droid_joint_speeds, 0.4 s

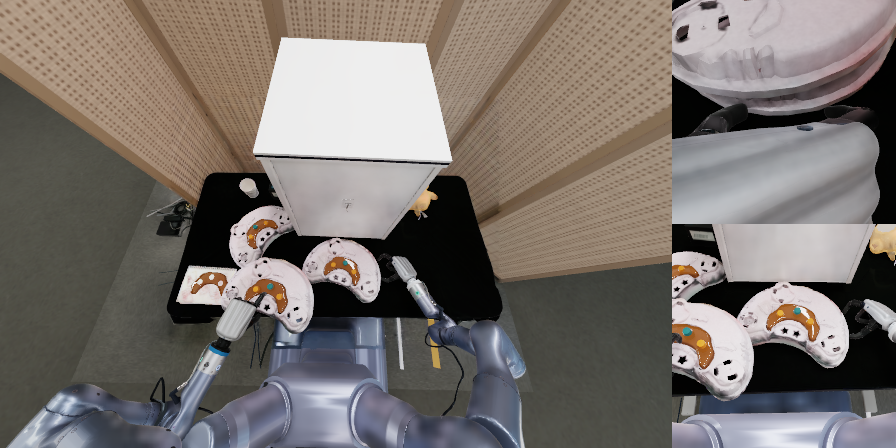R joints 29 -100 -7 -52 -82 60 34, 364 -237 22, -6 75 -66, 100 8 0, 74, tips 3 89 127, -6 149 141, -14 88 86, -30 82 72, -47 87 66. L joints -5 -83 23 -101 101 94 41, 216 224 153, 25 -33 -91, 91 -24 34, 67, tips -14 97 127, -8 150 141, 8 84 88, 24 83 75, 41 91 65. Camera 222 -24 901, 37 -1 -93, 0 -100 2

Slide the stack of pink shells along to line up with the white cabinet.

[0.01, -0.03, -0.02, 0.06, -0.02, -0.02, 0.07, 0.20, 0.000, 0.000, 0.000, 0.000, 0.000, 0.000, 0.000, 0.000, 0.000, 0.000, 0.000, 0.000, 0.000, 0.000, 0.000, 0.00, 0.00, 0.00, 0.00, 0.00, 0.00, 0.00, 0.76, 0.000, 0.000, 0.000, 0.000, 0.000, 0.000, 0.000, 0.000, 0.000, 0.000, 0.000, 0.000, 0.000, 0.000, 0.000]
